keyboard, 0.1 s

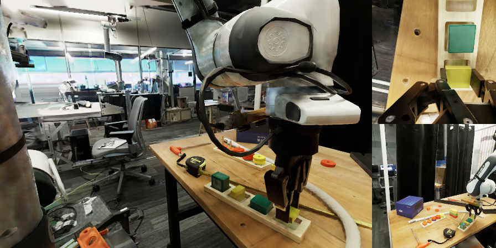R 174 226 290, -1 100 -1, 76 1 65, 32. Camera 261, -1 21 98, 100 3 0

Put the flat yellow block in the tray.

> f1 x32
